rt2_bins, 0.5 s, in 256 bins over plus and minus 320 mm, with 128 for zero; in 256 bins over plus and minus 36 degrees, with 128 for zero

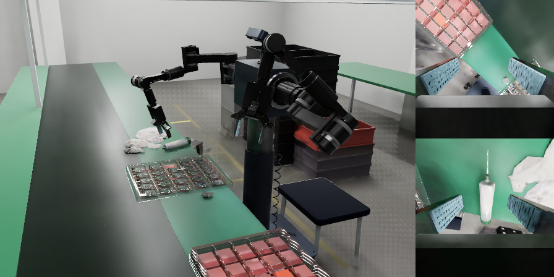R 406 -408 104, -32 -12 -94, 33 -94 0, 78. L 323 496 376, 26 7 -96, 70 -70 14, 84. Camera 914 1670 859, -33 -88 -34, -94 35 0

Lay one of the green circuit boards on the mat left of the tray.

0 128 128 128 128 128 128 13 155 113 100 164 136 167 0
